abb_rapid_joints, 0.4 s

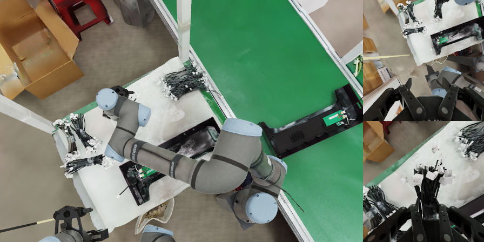R joints -52 -121 -82 -67 90 72, 617 44 130, 0 0 -100, -56 -83 -1, 45. L joints -50 -53 -102 -115 90 60, 241 296 419, 0 0 -100, -34 -94 0, 87. Camera 216 -30 1421, 20 -11 -97, -49 -87 0
T_ROB_R: MoveAbsJ [-51.9,-120.6,-82.1,-67.1,90.1,72.1], vmax, fine, tool0;
T_ROB_R: g_MoveTo 45.0;
T_ROB_L: MoveAbsJ [-50.1,-53.2,-101.6,-115.1,89.7,59.8], vmax, fine, tool0;
T_ROB_L: g_MoveTo 86.8;

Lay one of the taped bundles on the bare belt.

T_ROB_R: MoveAbsJ [-62.6,-108.3,-97.4,-64.6,90.0,43.4], vmax, fine, tool0;
T_ROB_R: g_MoveTo 5.2;
T_ROB_L: g_MoveTo 87.6;
